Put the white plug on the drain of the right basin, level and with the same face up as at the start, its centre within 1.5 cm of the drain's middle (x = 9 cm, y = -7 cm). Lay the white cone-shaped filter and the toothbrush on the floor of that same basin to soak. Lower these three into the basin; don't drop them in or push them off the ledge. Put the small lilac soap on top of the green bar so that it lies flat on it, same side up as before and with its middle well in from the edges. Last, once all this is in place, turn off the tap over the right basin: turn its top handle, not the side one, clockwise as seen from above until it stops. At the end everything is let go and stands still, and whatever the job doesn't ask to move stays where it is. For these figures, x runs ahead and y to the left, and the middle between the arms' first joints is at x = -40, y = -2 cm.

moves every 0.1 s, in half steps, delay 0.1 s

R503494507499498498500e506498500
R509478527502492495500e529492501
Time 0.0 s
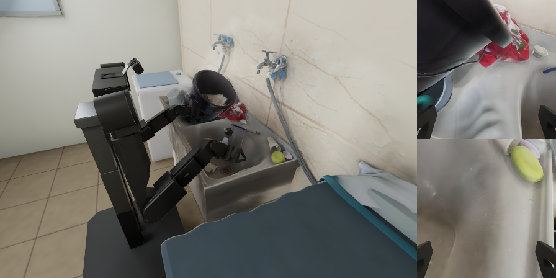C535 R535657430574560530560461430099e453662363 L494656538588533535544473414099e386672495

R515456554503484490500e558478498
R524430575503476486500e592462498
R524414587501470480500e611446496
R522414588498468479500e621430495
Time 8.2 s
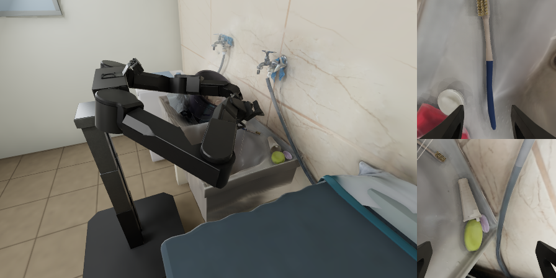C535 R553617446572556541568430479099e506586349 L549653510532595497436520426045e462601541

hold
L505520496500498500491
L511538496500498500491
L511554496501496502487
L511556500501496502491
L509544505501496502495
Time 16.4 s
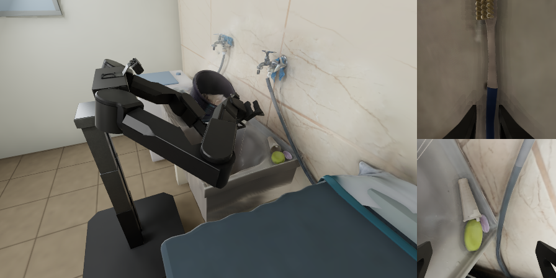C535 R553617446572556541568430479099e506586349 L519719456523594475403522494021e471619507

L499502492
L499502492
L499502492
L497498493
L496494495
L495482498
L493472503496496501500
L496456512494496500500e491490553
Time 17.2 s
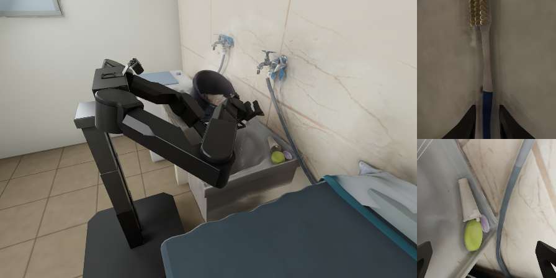C535 R553617446572556541568430479099e506586349 L517719455522594475403522496022e470619508

L506442526494494500500
L518450523495494498500
L522466511494494496500
L515478500495494498500
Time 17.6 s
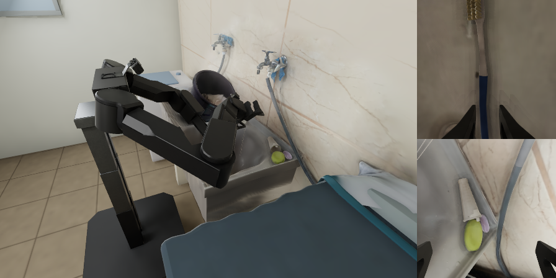C535 R553617446572556541568430479099e506586349 L516713457522594475402521495022e469618515

L512482502495494498500
L514484503495494498500
L513484506496494500500
L513490510496494500500
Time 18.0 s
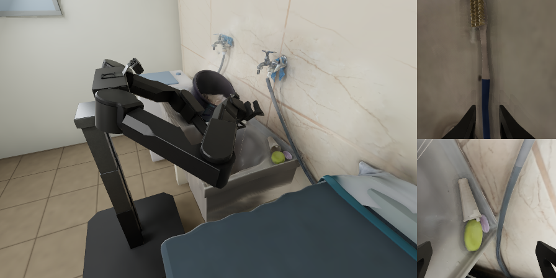C535 R553617446572556541568430479099e506586349 L516712456522594474403522494022e469617515

L510492509
L507494508
L504494500
L503496497
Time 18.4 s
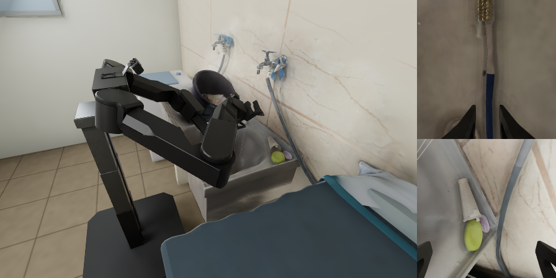C535 R553617446572556541568430479099e506586349 L517711458523594474403522492022e469617516

hold
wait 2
L500480500
L500460500
L516422528498484501507
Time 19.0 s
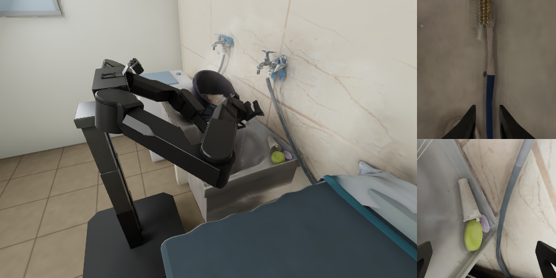C535 R553617446572556541568430479099e506586349 L517709457523594474403521492022e469616518

L527396556497468503507
L537384582496456500512
L540384588494450500509
L533392582493452503512
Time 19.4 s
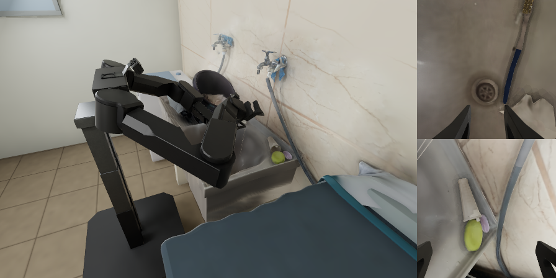C535 R553617446572556541568430479099e506586349 L523689470527594479408518465034e466608531

L537394582494454502508
L545398590494456502509
L548406599496456501506
L552418608496458501507
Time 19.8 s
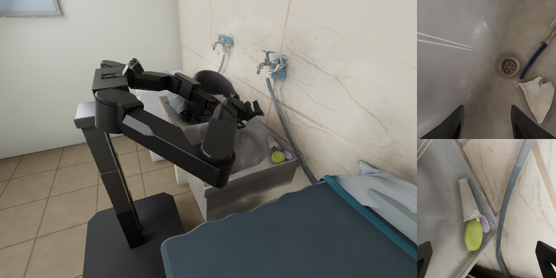C535 R553617446572556541568430479099e506586349 L530668487530594484425513435046e460599543

L553426610496460501505
L559434625499458503505
L560438629499460503500
L562446628499460503500
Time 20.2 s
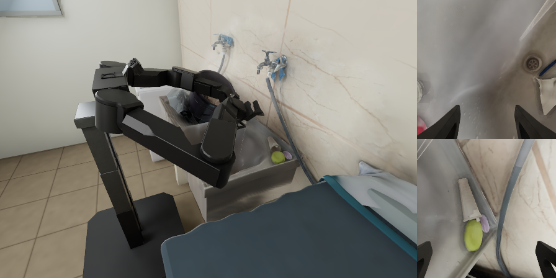C535 R553617446572556541568430479099e506586349 L540653506531594488444508418053e458591548

L562452626499462503500
L549496584500474500500
L540534536500484500500
L521550494
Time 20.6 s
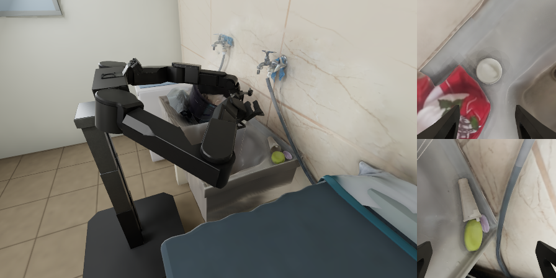C535 R553617446572556541568430479099e506586349 L550645528533594494463507407053e459586548

L510550481
L500540496
L498536505504500505500
L497532499504502505500
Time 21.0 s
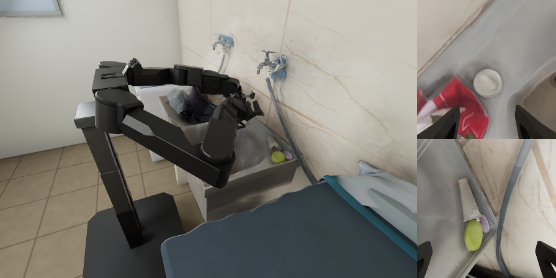C535 R553617446572556541568430479099e506586349 L553649527533594493463506407053e462588544

L498528494504502505500
L496526491
L496526491
L496526491
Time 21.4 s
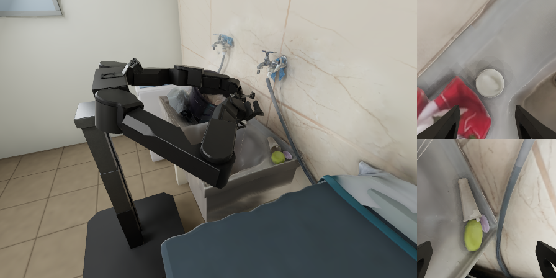C535 R553617446572556541568430479099e506586349 L553650527533594493463506407053e462588544

L495526493
L495522493
L496514500
L497508503
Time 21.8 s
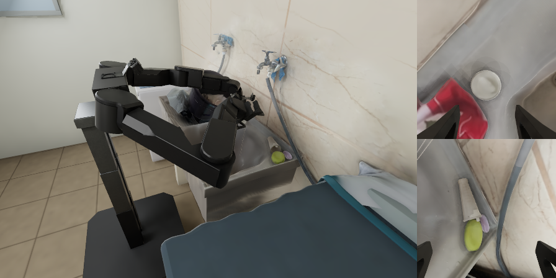C535 R553617446572556541568430479099e506586349 L553652526532595493463506407053e463589543

L498504501
hold
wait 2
L506518498
L510534498
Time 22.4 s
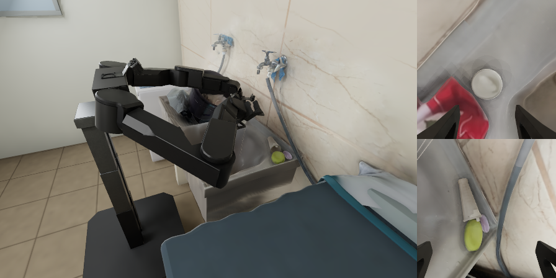C535 R553617446572556541568430479099e506586349 L552653526531595494463507407053e463589543

L512546497
L512548502
L510536509
L508530510
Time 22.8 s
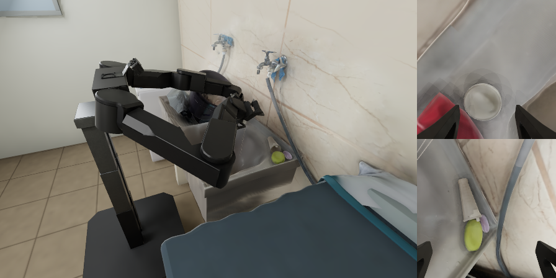C535 R553617446572556541568430479099e506586349 L555660525531595493461506408053e466592537

L506520510
L505518507
L504512505500498500495
L501510504500498500495
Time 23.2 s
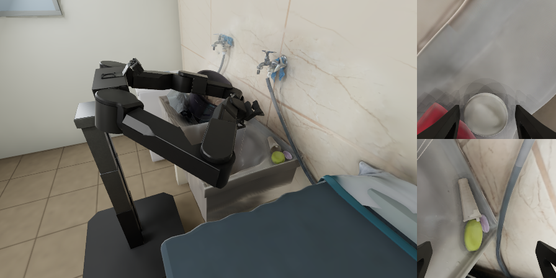C535 R553617446572556541568430479099e506586349 L557665525531595494462507408053e468594533

L500504504500498500492
L500502504500498500492
L499500503500500500492
L501500502500500500492
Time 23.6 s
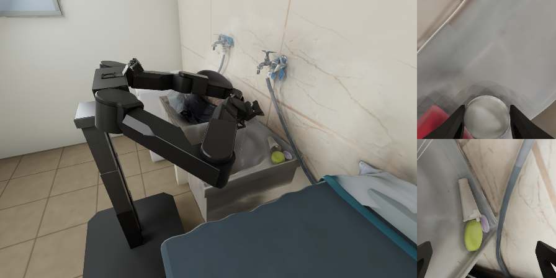C535 R553617446572556541568430479099e506586349 L557666525531595494463506408043e469594532

L499500503500500500492
L501500502500500500492
L501500502500500500495
L501500502500498500506
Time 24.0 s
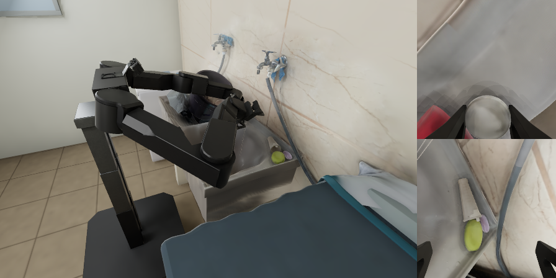C535 R553617446572556541568430479099e506586349 L557666525531595494462506408040e469594532

L494476496
L488454492
L474432467497506497500
L465414456496504495500
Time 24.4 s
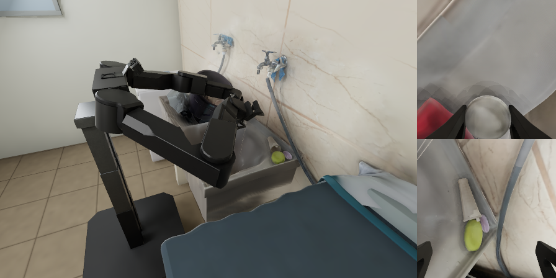C535 R553617446572556541568430479099e506586349 L554664525529596497464508407040e467594536

L460406438495506493500
L459404426493508492500
L479428442492508490500
L497452475493506492500
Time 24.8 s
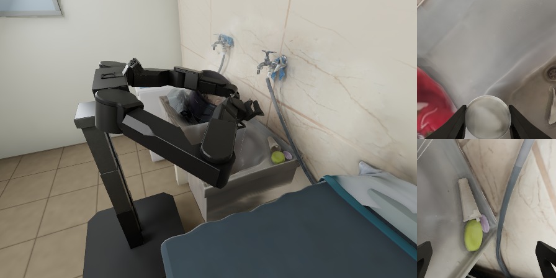C535 R553617446572556541568430479099e506586349 L546654515529596498463509407040e461591545

L505468502494500496500
L508472510496498495500
L508470510496496495500
L508470510496496495500
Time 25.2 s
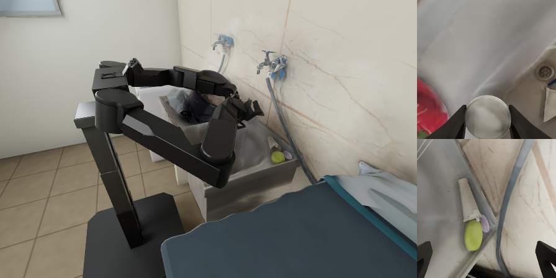C535 R553617446572556541568430479099e506586349 L545652512529595496461508408040e460590546

L506476509496498495500
L503486507
L501496502
L501498497
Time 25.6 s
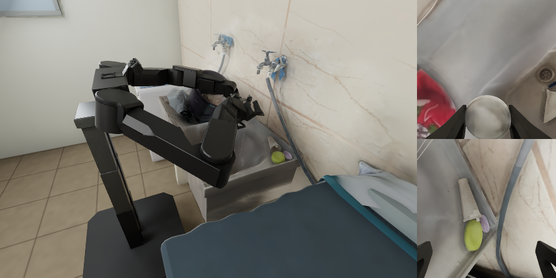C535 R553617446572556541568430479099e506586349 L546649514531595495463508407040e459589547

L500498496
L500498496
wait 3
L499512487498498501500e504506494
L497550460496494501500e511522480
L487604425494490502500e523548461
L462664379495492509500e533574437
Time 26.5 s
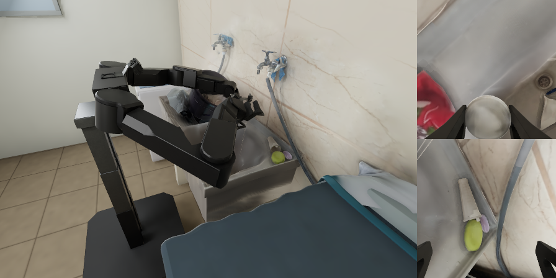C535 R553617446572556541568430479099e506586349 L548650513535593495470506405040e460591545

L432704353500494515500e536594419
L416698355503494514500e530596413
L410674368506492509500e522588416
L408646390509496505500e514576423
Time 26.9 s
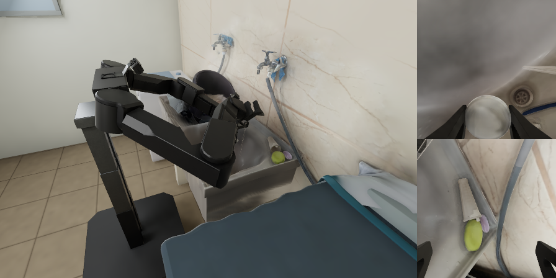C535 R553617446572556541568430479099e506586349 L539682490534594497483503402040e465606533

L415614411509500505500e506562435
L436576442507502506500e504542455
L464540469506506504500e503520475
L482522488505506502500
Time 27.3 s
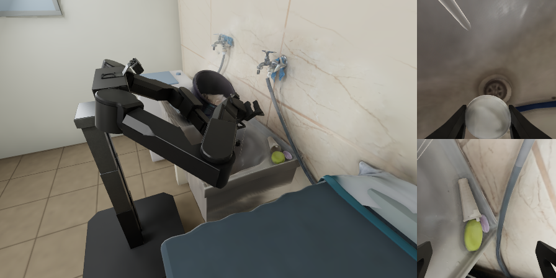C535 R553617446572556541568430479099e506586349 L528699476533595501487505401040e467616523

L486516493503504503500
L486516493503504503500
L489516494505504502500
L488516492505504502500
L491512493
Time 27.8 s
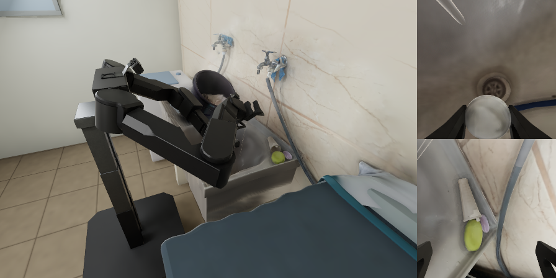C535 R553617446572556541568430479099e506586349 L527700476532595501486506401040e467616523

L493508494
L494508500
L496506500
L498504501
